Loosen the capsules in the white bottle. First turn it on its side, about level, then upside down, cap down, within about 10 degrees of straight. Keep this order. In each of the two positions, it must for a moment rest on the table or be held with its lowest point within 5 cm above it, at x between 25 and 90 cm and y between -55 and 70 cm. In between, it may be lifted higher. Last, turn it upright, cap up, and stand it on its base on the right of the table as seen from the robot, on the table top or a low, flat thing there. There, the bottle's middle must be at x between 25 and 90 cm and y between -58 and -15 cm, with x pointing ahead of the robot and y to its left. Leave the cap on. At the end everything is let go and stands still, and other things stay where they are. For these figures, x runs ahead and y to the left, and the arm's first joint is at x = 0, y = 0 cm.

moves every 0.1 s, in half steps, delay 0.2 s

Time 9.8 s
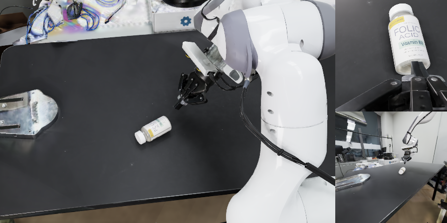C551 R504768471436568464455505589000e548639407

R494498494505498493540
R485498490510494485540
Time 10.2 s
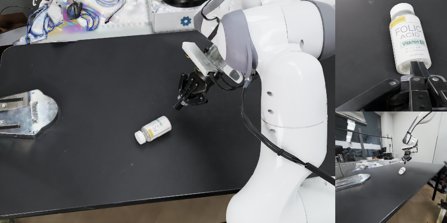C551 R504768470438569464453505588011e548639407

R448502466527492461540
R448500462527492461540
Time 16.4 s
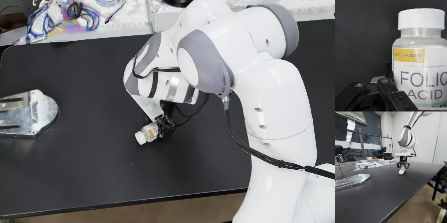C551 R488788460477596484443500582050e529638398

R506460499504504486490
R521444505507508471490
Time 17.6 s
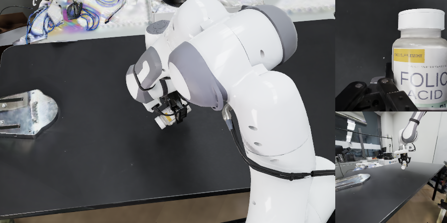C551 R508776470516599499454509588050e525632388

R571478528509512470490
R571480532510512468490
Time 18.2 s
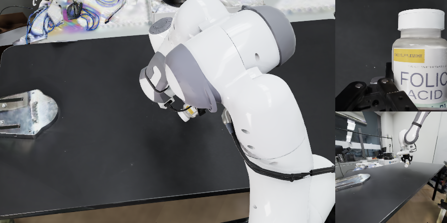C551 R527773476537593503464512592050e523634388

R577476548513512457490
R579474551516514453490
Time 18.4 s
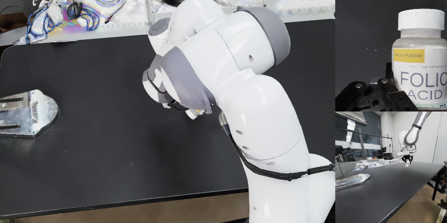C551 R531772478543590503467512593050e521635388

R583472554518514448490
R585468554521516441490
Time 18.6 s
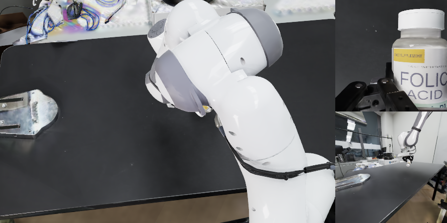C551 R537772480550586504470513595050e518637389

R582468556522516439490
R557472547520510451490
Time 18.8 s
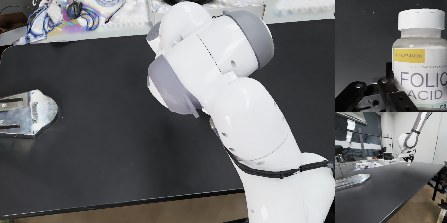C551 R545771483562578504477514596050e514642390

R549472546520510451490
R546468544520510451490
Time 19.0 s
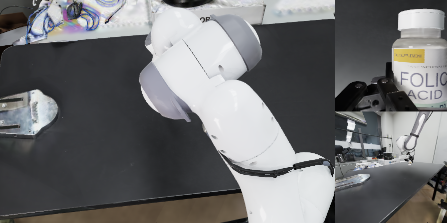C551 R549771485570572504481513597050e510646392

R539466540518508457490
R535468540519508454490
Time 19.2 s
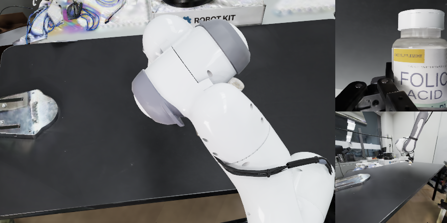C551 R552771486574567503484512598050e507649392

R529468539520506456490
R527468538520506456490
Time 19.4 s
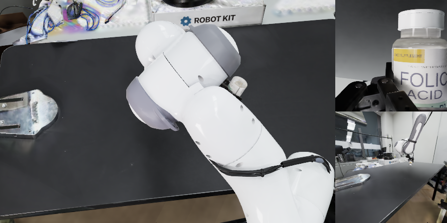C551 R555771487579561503488511599050e504653393

R519470535517504464490
R513470534516504462490
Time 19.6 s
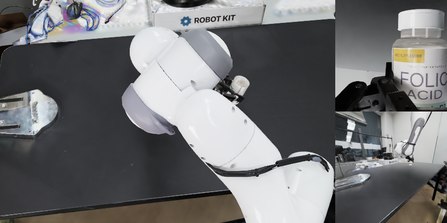C551 R557771488584554502491510599050e502658394

R513470534516504462490
R513472534519504458490
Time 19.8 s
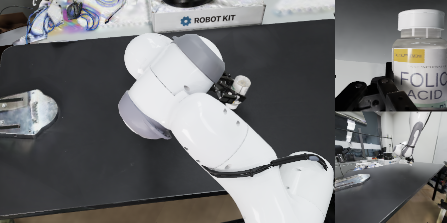C551 R559771488588548502494508599050e499663395

R508472532515502465490
R505472531514500467490
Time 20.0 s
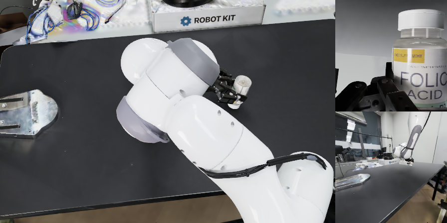C551 R560771489590543501496507600050e498666396

R502472530515500469490
R499468528514500475490
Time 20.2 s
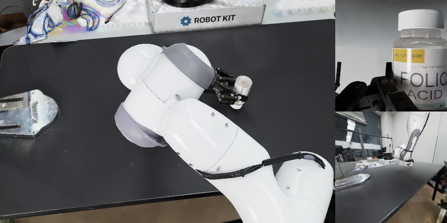C551 R561772489592538500497506600050e497670396

R496468527512498480490
R494466523509498484490
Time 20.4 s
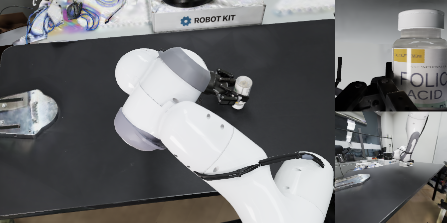C551 R561773490594534500499505600050e496673397

R493466522510498485490
R492464520510498488490
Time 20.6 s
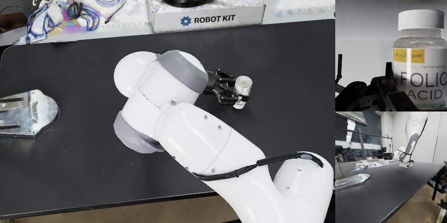C551 R562773490594533500499504600050e495674397

R492466520510498488490
R493472517509496491490
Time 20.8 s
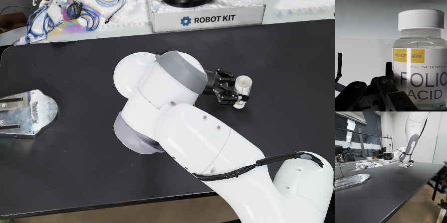C551 R561772490595532500499503600050e495675397

R495482512505498493490
R497492504
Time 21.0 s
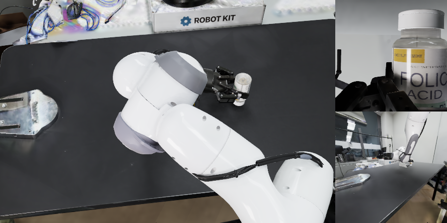C551 R561769492596529501498501600050e495675397

hold
hold
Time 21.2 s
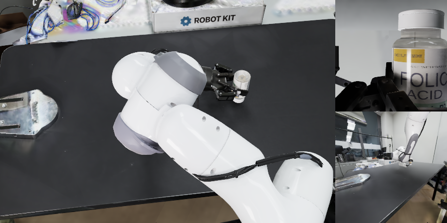C551 R560768493596528502498500600050e495675397

hold
hold
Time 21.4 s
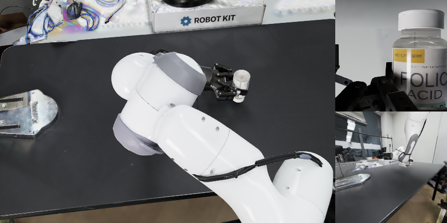C551 R560768493596527502498500600050e495676397

hold
hold
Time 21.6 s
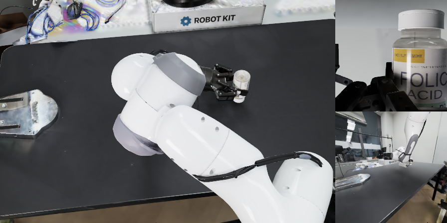C551 R561768493596527502498500600050e495675397

R502500499499500512490
R503498501500500522490
R505500502500502538490
R507500496501504554490
R512504489498506564490
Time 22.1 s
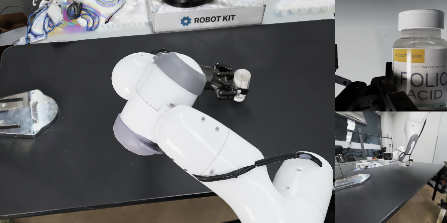C551 R561767494596529503497498600050e495674397

R515506485496506570490
R516510483495506573490
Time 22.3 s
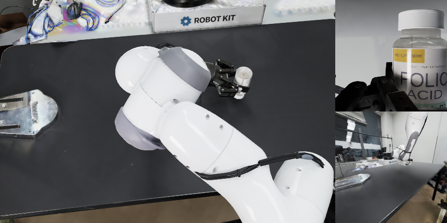C551 R562767496592539504498496600050e498668398

R515514481496504574490
R509518479496504574490
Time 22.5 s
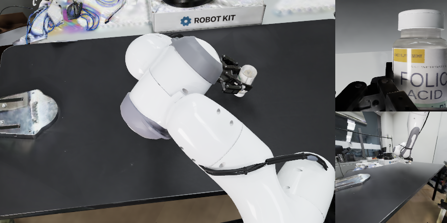C551 R566767497584554502500495600050e505660399

R502522478498502573490
R496524480498502573490
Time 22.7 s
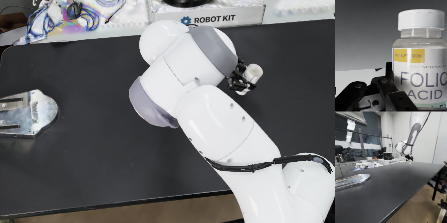C551 R568767497578563501502496600050e509655400

R492524481499502571490
R492522484499500571490
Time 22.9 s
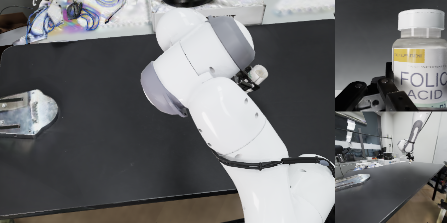C551 R570769497568574501504496600050e516650401

R491518487501500570490
R490516489502500569490
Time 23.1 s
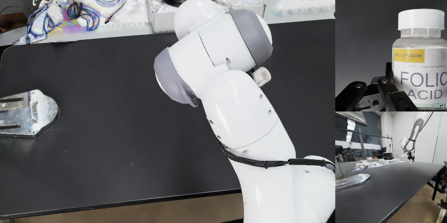C551 R571771496556583499505497600050e523645402

R489514492504500568490
R487516493506500567490
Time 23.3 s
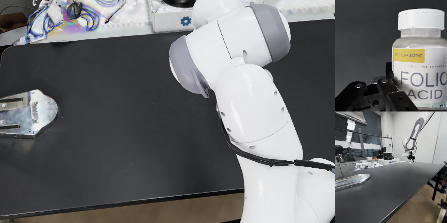C551 R572773496543590498507499600050e530642404

R488518495507502564490
R490522494509502563490
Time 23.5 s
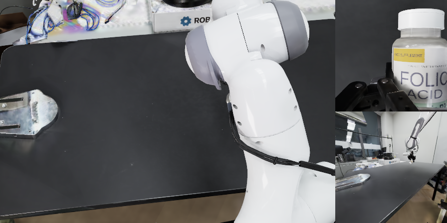C551 R572775496528596498508500600050e537640405

R491526496509502561490
R492528497508502559490
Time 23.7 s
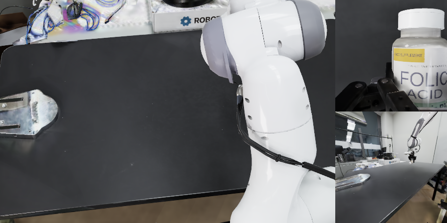C551 R572777496514599498509501600050e544640406

R493528499509502556490
R493526504508502550490
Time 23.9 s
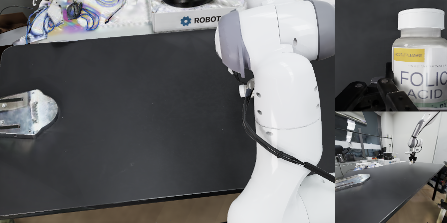C551 R572781495496600499510501599050e553640408

R494528506506502542490
R492530506505502531490
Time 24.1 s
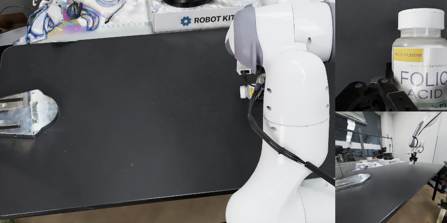C551 R572782495486599501511501599050e557640409

R491534509504502520490
R490534507503500514490
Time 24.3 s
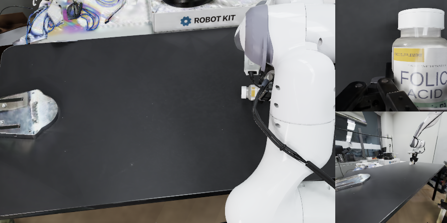C551 R572784495477597502511501599050e561641410

R490532507503500510490
R492524506502502508529
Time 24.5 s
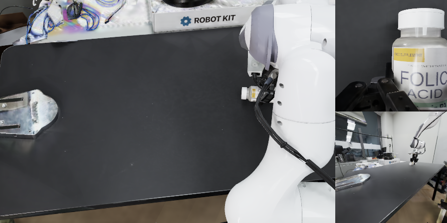C551 R572786495475597502511501599050e562642411

R497516506503502505529
R498506505503502505529
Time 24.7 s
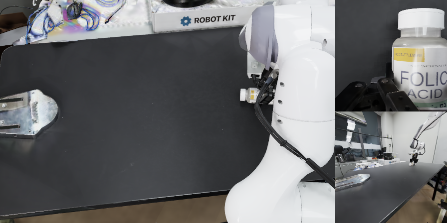C551 R571787495475597502510501599050e562643412

R500498504503502505522
R502488504503502496513
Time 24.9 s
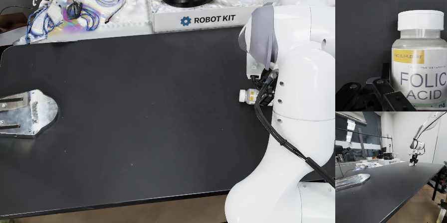C551 R570788495474597502510501599066e562644412

R501478502500502487500
R501474497498502471500
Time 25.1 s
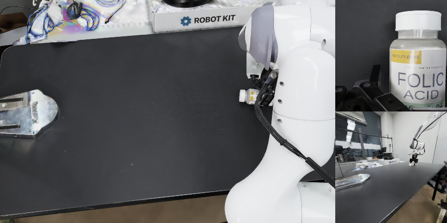C551 R571787496474597502510501599079e562644412

R502472495495504457500
R499478494497506447500
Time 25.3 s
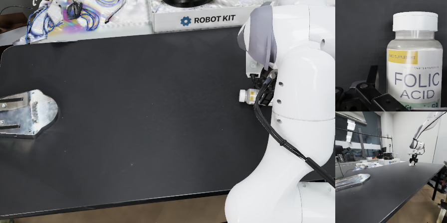C551 R571786496479598501509501600079e560643412

R499488489497506443500
R501498486497506443500
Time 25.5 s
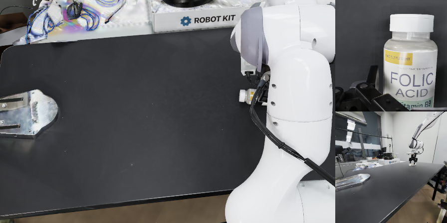C551 R571784497491600499508502600079e554643411

R507506487499506442500
R513516491500506453500
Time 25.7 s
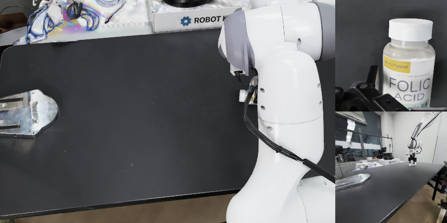C551 R569783497505600497509502600079e547643410

R515524494502504461500
R519526497501504472500
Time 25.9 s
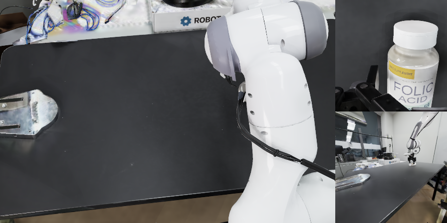C551 R569783496519598496509502600079e540644409

R521524500501504481500
R519522506503504489500
